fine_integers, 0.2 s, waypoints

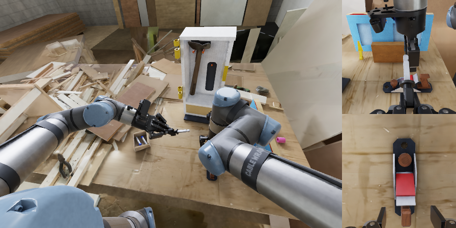R 391 -75 129, -9 0 -100, 2 -100 0, 63. L 415 120 227, 1 -87 -50, -100 -2 1, 13. Camera 73 6 734, 65 19 -74, 17 -98 -10
39093,-7523,12940,-31369,-372,1340,6267,41470,11975,22680,16027,-15659,9186,1259

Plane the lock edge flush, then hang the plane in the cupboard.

38974,-7552,10863,-31365,-373,1338,6210,41458,11966,22676,16024,-15656,9184,0
